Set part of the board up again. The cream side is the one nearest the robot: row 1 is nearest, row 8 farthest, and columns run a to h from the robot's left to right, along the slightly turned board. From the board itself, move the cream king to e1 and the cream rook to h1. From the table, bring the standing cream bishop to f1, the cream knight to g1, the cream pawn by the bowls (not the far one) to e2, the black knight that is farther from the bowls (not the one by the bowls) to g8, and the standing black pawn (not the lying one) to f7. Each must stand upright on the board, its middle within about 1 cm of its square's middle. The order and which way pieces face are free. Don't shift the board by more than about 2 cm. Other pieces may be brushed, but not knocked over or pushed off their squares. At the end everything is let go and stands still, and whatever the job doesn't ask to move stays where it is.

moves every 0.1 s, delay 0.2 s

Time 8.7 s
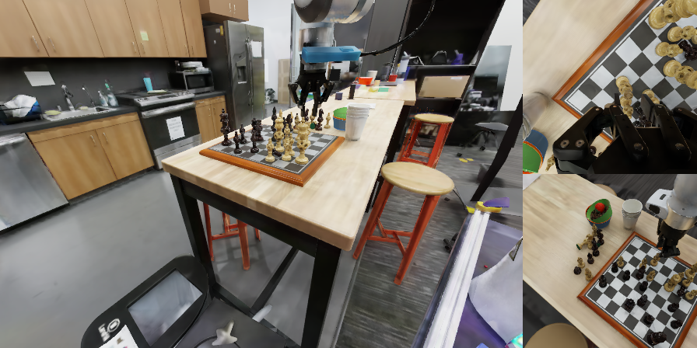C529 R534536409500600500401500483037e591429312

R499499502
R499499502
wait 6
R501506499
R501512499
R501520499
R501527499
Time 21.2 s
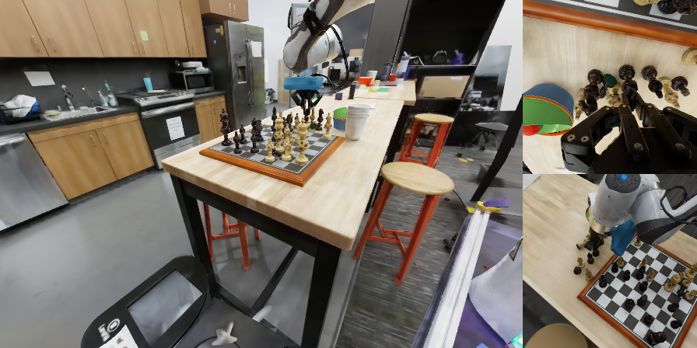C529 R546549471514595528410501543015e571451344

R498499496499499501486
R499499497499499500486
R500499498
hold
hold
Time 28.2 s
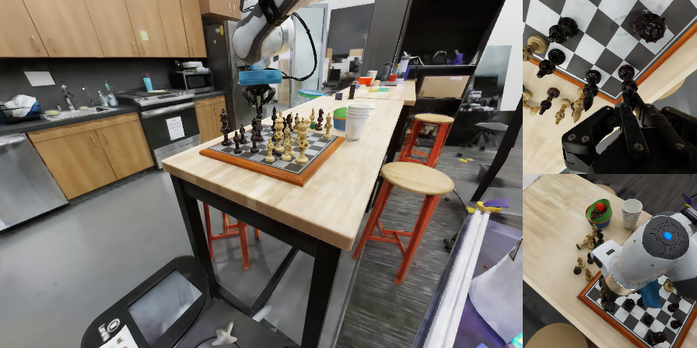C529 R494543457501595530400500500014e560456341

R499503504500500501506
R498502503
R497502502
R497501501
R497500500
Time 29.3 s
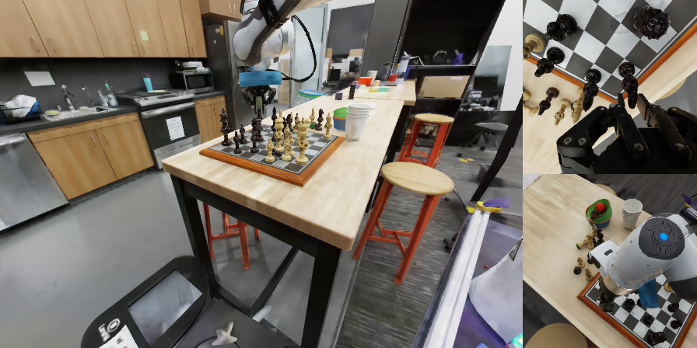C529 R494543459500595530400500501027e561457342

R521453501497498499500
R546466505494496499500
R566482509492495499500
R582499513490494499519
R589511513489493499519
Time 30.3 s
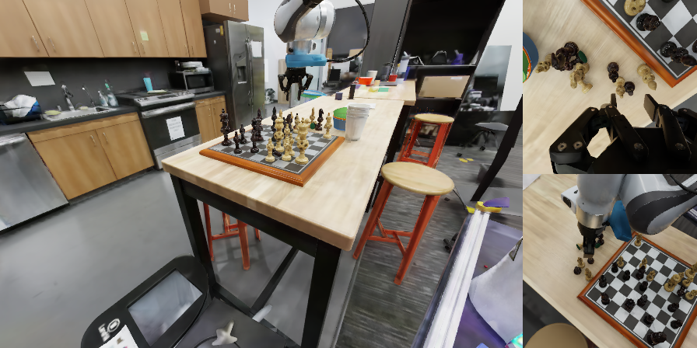C529 R534535474498598519401499490046e575454349

R540509505493495499500
R519505502495497499500
R506503499497498499500
R498501497497499499500
R497500496
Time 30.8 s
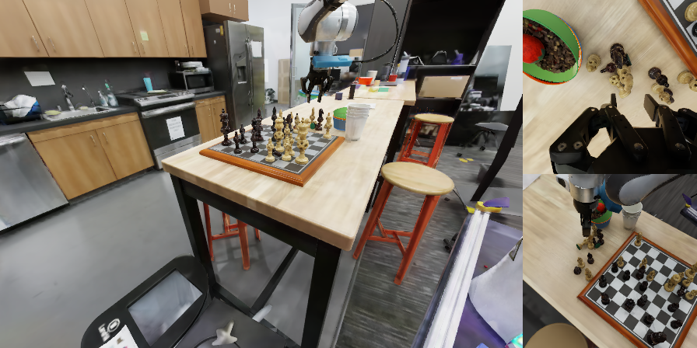C529 R554538478497599512401499484046e582456353

R499499496
R501500496
R501500497
R501500498
hold
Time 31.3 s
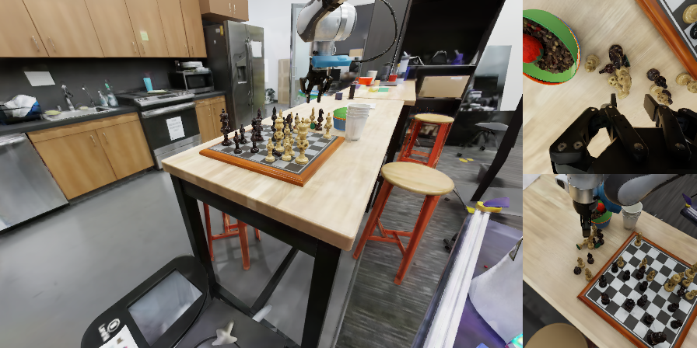C529 R553538477497599510401499483046e581457354

hold
hold
hold
R501502499501497500500
R501504499501493500500
R502509498501487500500
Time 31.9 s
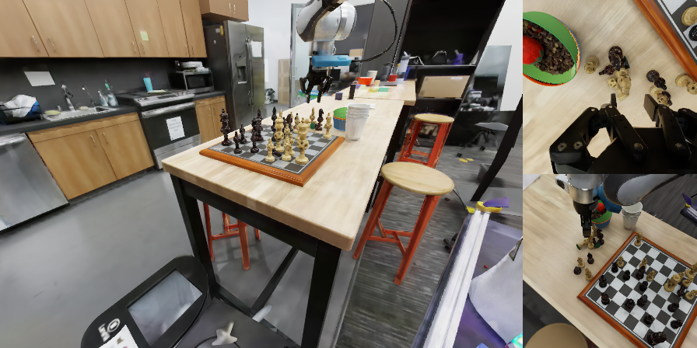C529 R553538476498600509402499482046e581457354

R502513497501483500500
R502525497501487500500
R501534498501492501500
R499540500502496501500
R498542500502498502500
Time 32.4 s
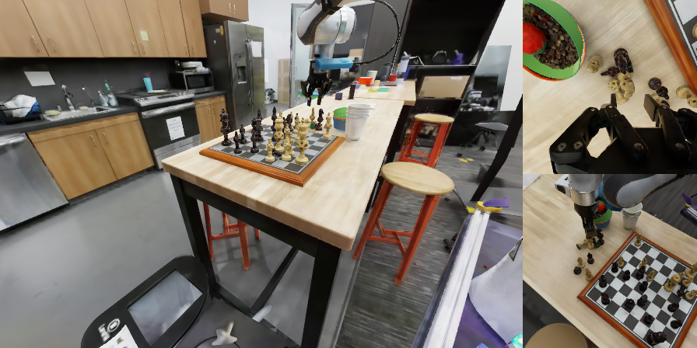C529 R554543476498600508405501468046e581458355

R497534500503498502500
R497525500503499502500
R497513500503499503500
R498505500503499503500
R498501500502499503500
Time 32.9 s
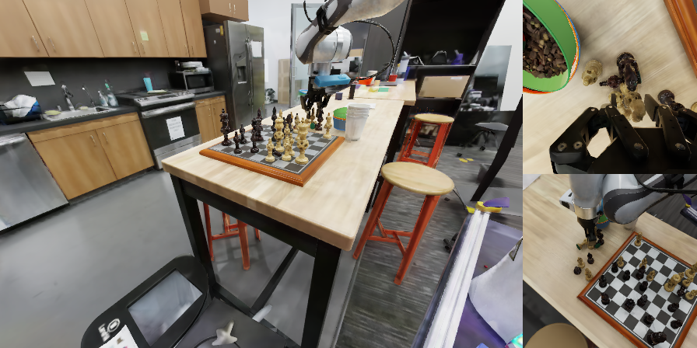C529 R554555476499600507406501467046e580461357

R498500500502499502500
R497500499502499502500
R497500499502499502500
R498500499502500502460
R500500498501500502460
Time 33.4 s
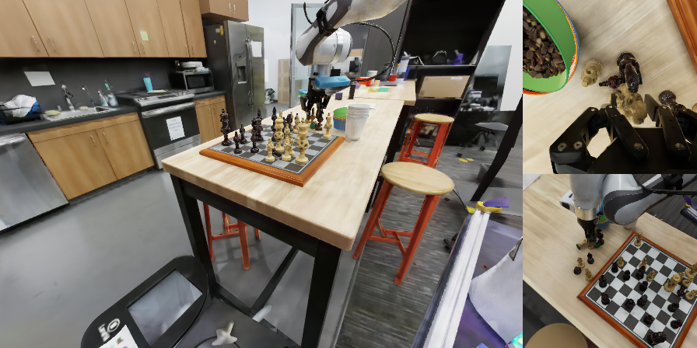C529 R554556476498600508406501466046e581461357

R500498497501500501460
R500497496500500501467
R500496496500500500475
R500497497500500500475
R500499499500500500475
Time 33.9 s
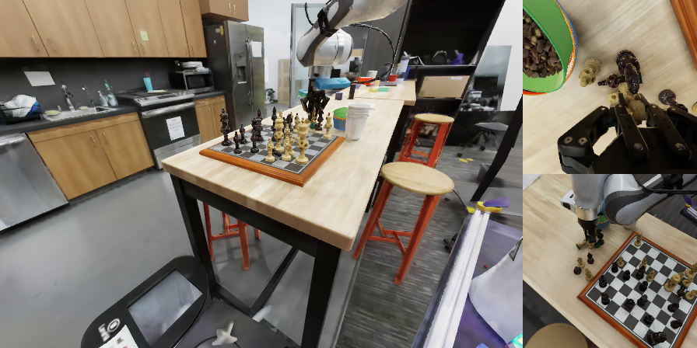C529 R554557476496599509406500466025e581461357

hold
hold
hold
hold
R497495501
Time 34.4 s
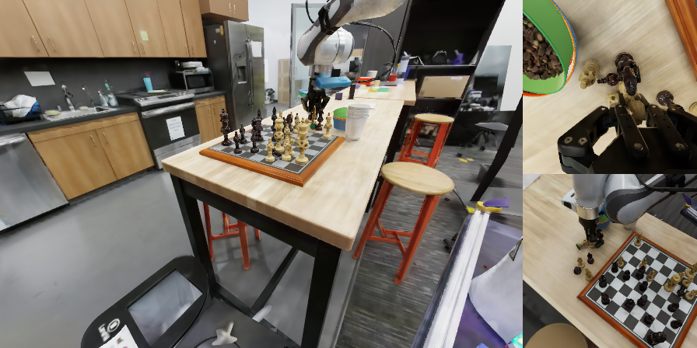C529 R554556475496599509406499466025e581460356

R495489501
R493483501
R491479501
R491476501
R492476500
R495474498
R497472496497501498490
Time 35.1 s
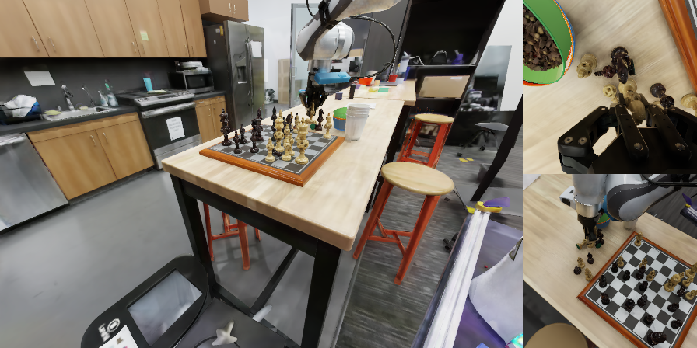C529 R551550476495599512406499465025e582458354

R499467489497503498490
R500462482498505498490
R500464475498508498490
R502469469497511497490
R504477463497512496490
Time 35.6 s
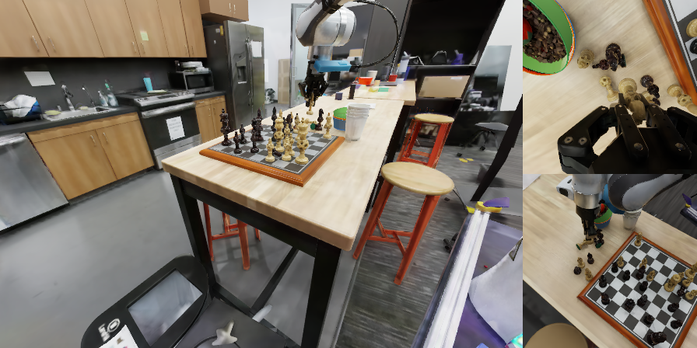C529 R550540475493599512406498466025e582454352

R507482461497512496490
R508484452497514495490
R509483444498516495490
R508480430498520496490
R507476419499523496490
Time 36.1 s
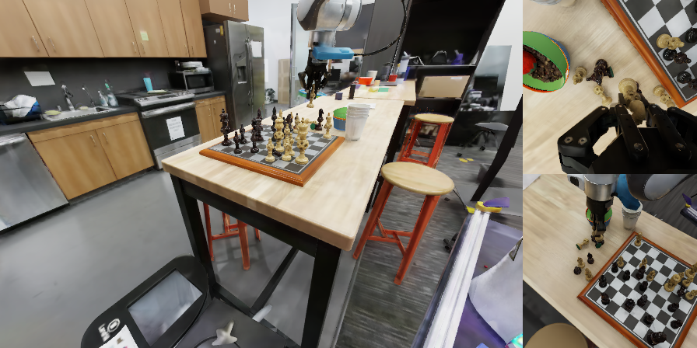C529 R548532464494599510403497478025e583445342

R508474411500525497490
R508474407501527497490
R509486410502528498490
R509499415502528498490
R509526435502520498490
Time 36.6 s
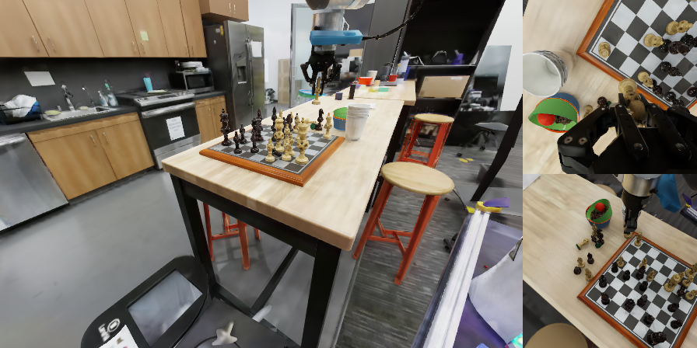C529 R547524436499600508400498505025e589432322

R508548454502513498490
R509557476502507498490
R508558491502505497490
R509548503502503497490
R509540512502503497490
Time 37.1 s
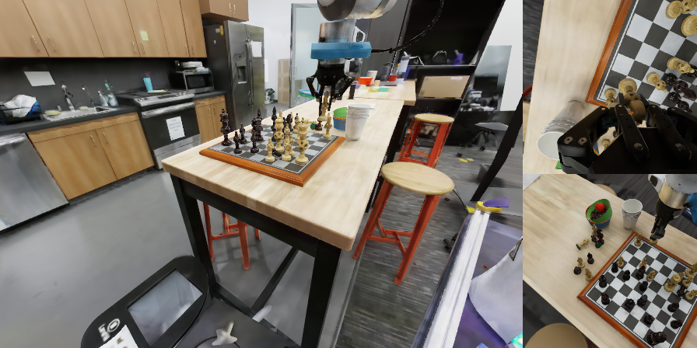C529 R548535414500600508403498524025e596427308

R509530516502503497490
R510523518501503497490
R509514516501502497490
R507507515501502498490
R505503513
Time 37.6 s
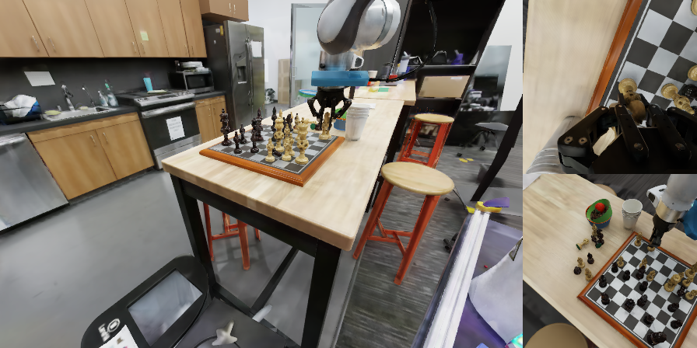C529 R550549414501600509403499525025e594428312

R505501513
R504500512
R504501512
R503501511
R502501510
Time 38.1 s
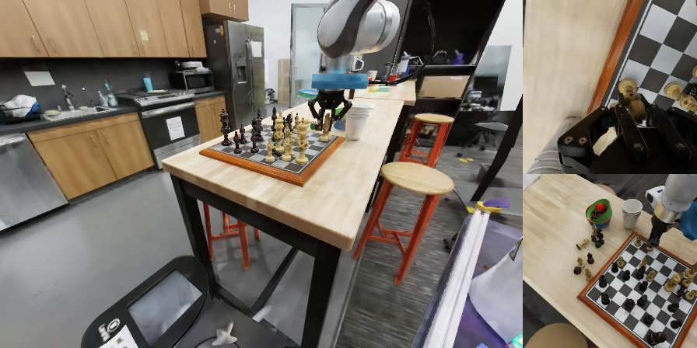C529 R551550415501600509403498526025e593429314

R501500507
R500500504
hold
hold
R500499498
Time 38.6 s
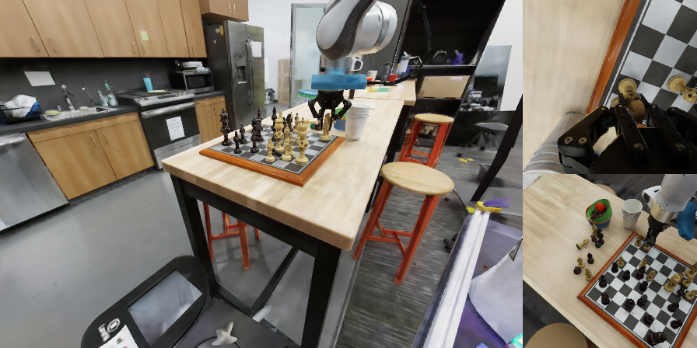C529 R552550418502599510403499526025e592429315

R500499497
R500499497
R500499497
R500499497
R500499497
R500499497
R500499497
R500499497
R500499497
R500499497
R500499498
R499499498
R500499498
R500498499
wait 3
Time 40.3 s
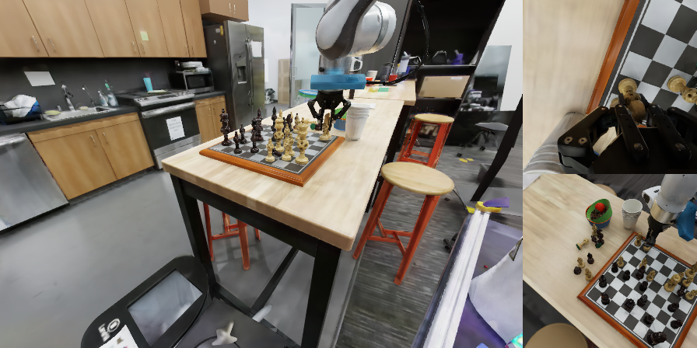C529 R552550418503599510403500526025e592429315

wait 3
R500503500
R499505501
R499505501500500500515
R499504502500500500515
R499504502500500500515
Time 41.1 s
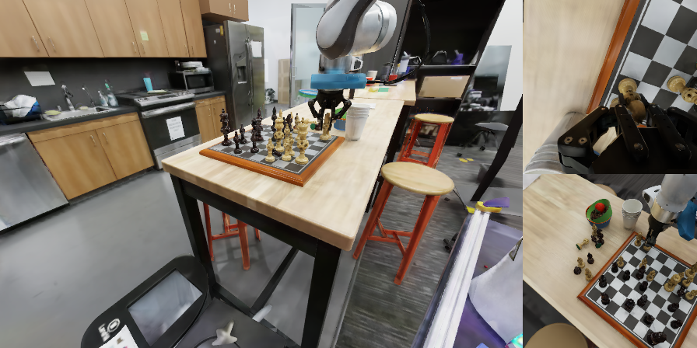C529 R552550417503599510403500526025e592429315

R499503502500500500508
R499503502
R499503502
R499503502
R499503502
R499503502
R499503502
R499502503
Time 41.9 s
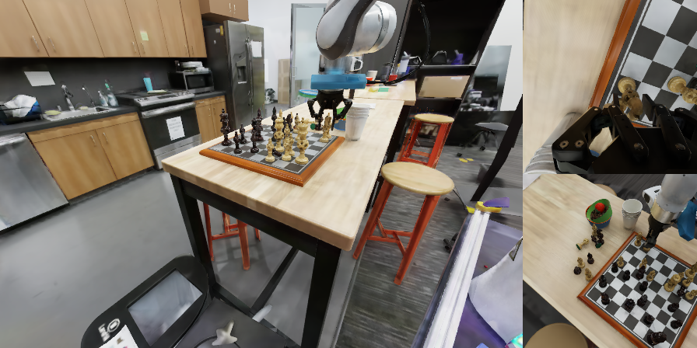C529 R552550417503600509403500526040e592429315

R499488503
R498474503
R498451504
R498432502
R492435513502500499500
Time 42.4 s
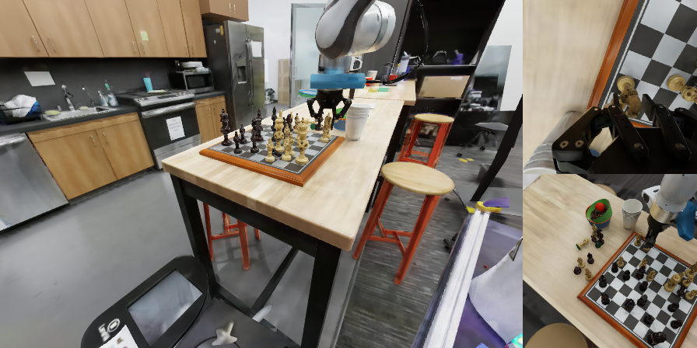C529 R551549418503599510403500526040e592429315

R485447524503500499500
R474474542505500498500
R464496558505500497500
R458511572505500496500
R453519582506500495500
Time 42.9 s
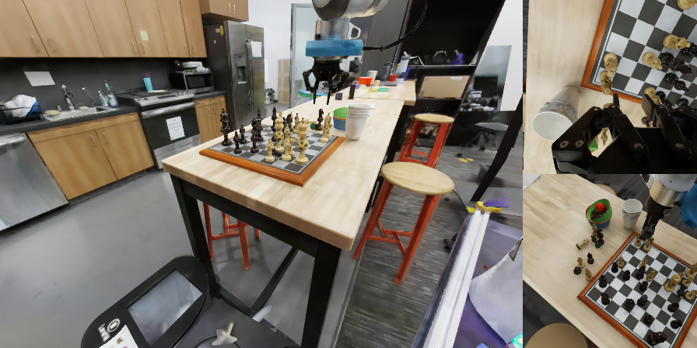C529 R545529428502599516404497526040e591430316

R451520588507500495500
R450519591508500496500
R452516587508500497500
R455513584508500497500
R464509569507500497500
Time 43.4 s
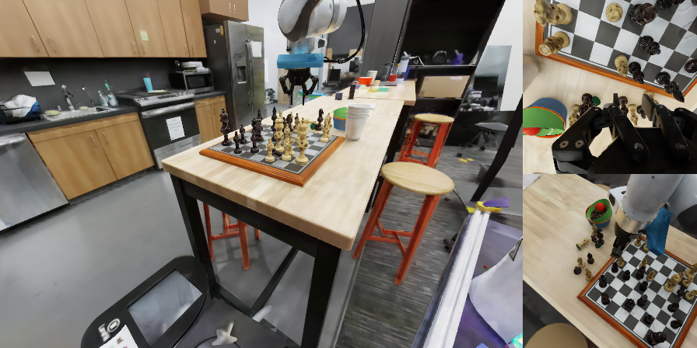C529 R530535451505597522403499526040e578440333

R473506555505500497500
R484501536503501497500
R493497522
R499494513
R503493508
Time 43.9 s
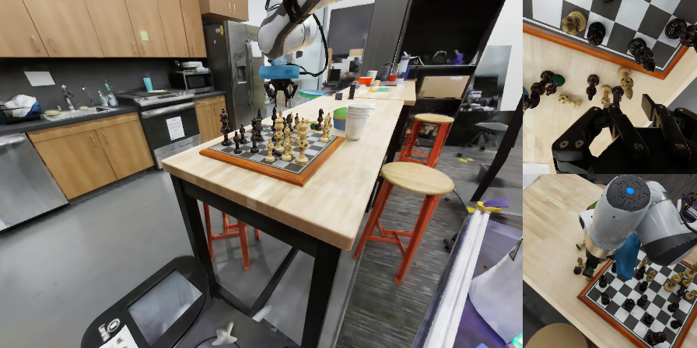C529 R518540471506595529403499526040e568456347

R504493506
R505495505
R504497504
R503499503
hold
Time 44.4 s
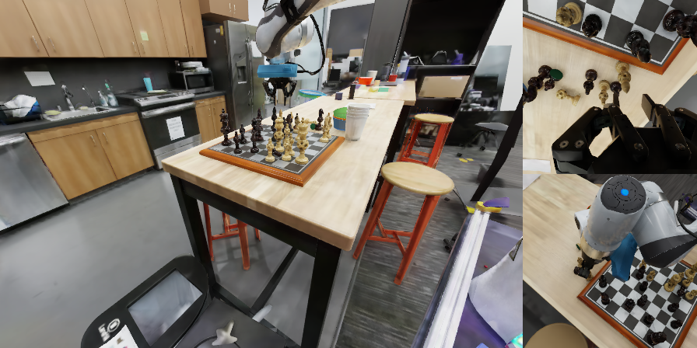C529 R517538473508595530404500526040e567458348

hold
hold
hold
hold
hold
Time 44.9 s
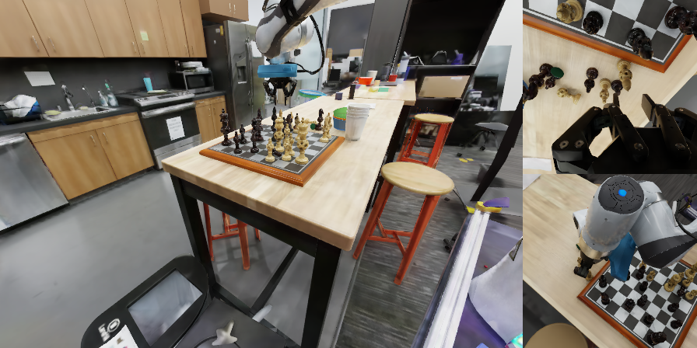C529 R518539474509595530404500527040e567459349

R500508500
R500516501
R499526501
R499534501
R498532502
R497527502
R498516502502499502500
R498507501502499502500
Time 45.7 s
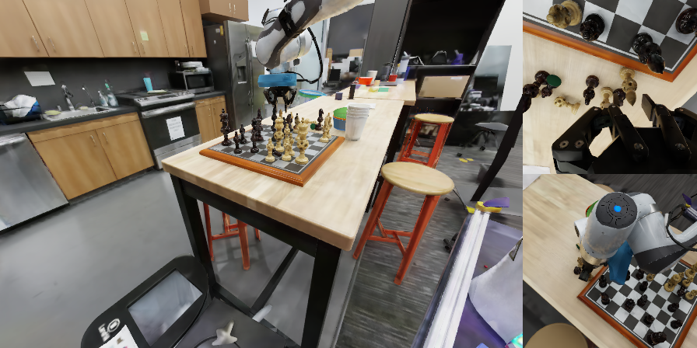C529 R518548473510596528404502527040e566462350

R498502501502499503500
R498500501502499503500
R498500500502499503500
R498500500502499502500
R498501498501499502460
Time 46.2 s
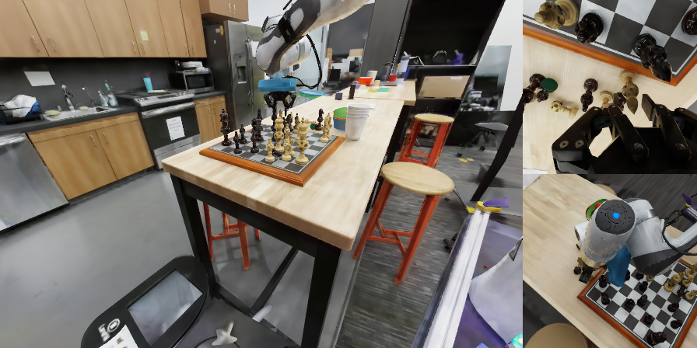C529 R518550474510595528404502527040e565463351

R499501496500499501460
R499499496500500501463
R500498496500500501473
R500498495499500501482
R500500496499500500484
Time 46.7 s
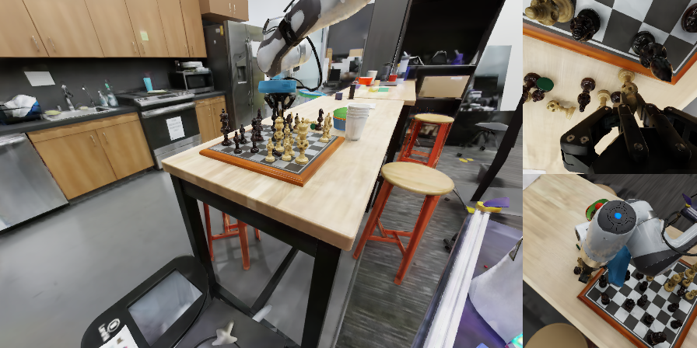C529 R518551475508595530404500526017e566463351

R499500496499500500484
R498500497499500500484
R498500497
R498500497
R498500497
R498500497
R498491497
R499482497
R499461497
R499442498
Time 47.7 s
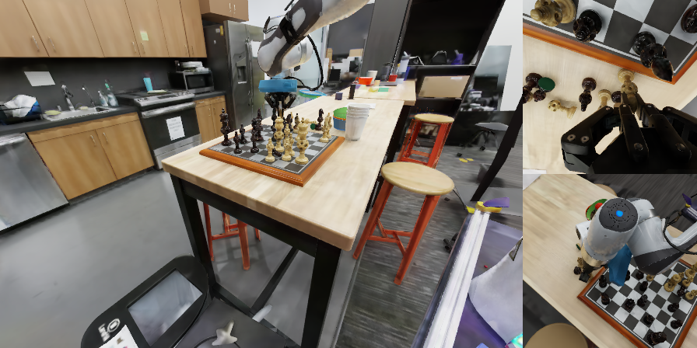C529 R518550474508595530404500526015e566462350

R501424496
R505414496
R514425480500501499490
R520439465500502499490
R528466445500504499490
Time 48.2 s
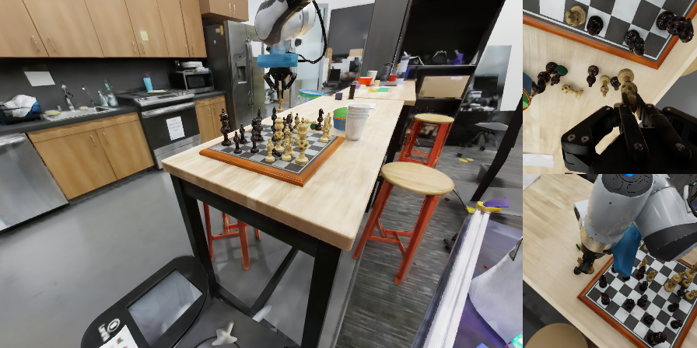C529 R517528471507595530404499527015e569454345

R536487429500506498490
R543500420500508497490
R545506417502508498490
R546507417503507499490
R546506418504507500490
